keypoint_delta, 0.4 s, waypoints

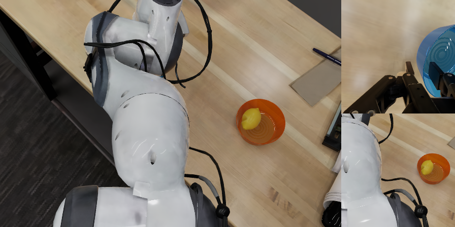R -88 958 563, -23 97 12, -87 -26 42, 30. Camera 1002, 0 92 40, 100 0 0

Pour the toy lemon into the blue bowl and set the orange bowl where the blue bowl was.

R572425467494499501500501492
